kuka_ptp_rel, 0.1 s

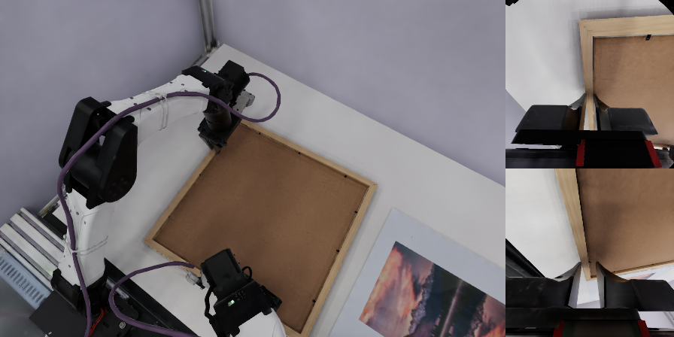R joints 64 112 78 -49 8 -25, 184 -3 30, 16 4 -99, 99 -2 16, 32. L joints 0 129 104 -54 -5 -2, 445 319 26, 19 9 -98, 4 -100 -8, 16. Camera 137 -6 756, 37 26 -89, 57 -82 0

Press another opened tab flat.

R: PTP_REL {A1 -0.66, A2 0.13, A3 1.10, A4 -1.23, A5 -0.63, A6 -0.43}
R: GRIP(32.3)
L: PTP_REL {A1 0.11, A2 0.04, A3 -0.06, A4 0.09, A5 -0.03, A6 -0.18}
L: GRIP(0.0)
